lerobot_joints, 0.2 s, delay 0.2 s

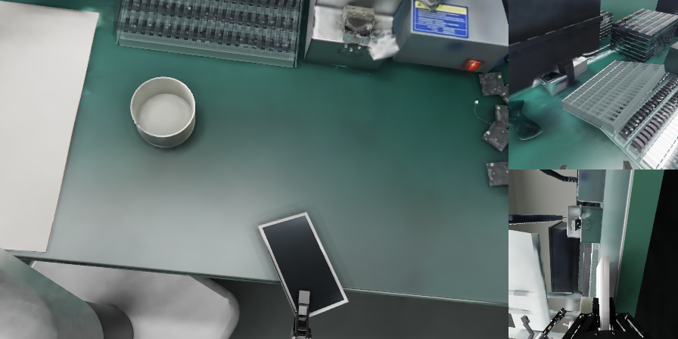R joints -43 47 -22 -80 118 -1 65, 236 -286 16, 90 43 0, 3 -5 -100, 9. L joints 7 19 -21 -117 3 55 -43, 467 326 166, 79 -21 -58, -26 -96 -1, 70. Camera 130 -196 873, 26 8 -96, 52 -85 7
{"right_j1.pos": -42.8, "right_j2.pos": 47.1, "right_j3.pos": -22.5, "right_j4.pos": -80.2, "right_j5.pos": 117.9, "right_j6.pos": -1.5, "right_j7.pos": 64.7, "right_grip.pos": 13, "left_j1.pos": 7.2, "left_j2.pos": 19.1, "left_j3.pos": -20.8, "left_j4.pos": -117.2, "left_j5.pos": 2.8, "left_j6.pos": 54.7, "left_j7.pos": -42.8, "left_grip.pos": 100}

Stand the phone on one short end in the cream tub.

{"right_j1.pos": -42.1, "right_j2.pos": 54.5, "right_j3.pos": -19.4, "right_j4.pos": -82.3, "right_j5.pos": 106.6, "right_j6.pos": -2.0, "right_j7.pos": 65.6, "right_grip.pos": 0, "left_j1.pos": 7.2, "left_j2.pos": 19.1, "left_j3.pos": -20.8, "left_j4.pos": -117.2, "left_j5.pos": 2.8, "left_j6.pos": 54.7, "left_j7.pos": -42.8, "left_grip.pos": 100}
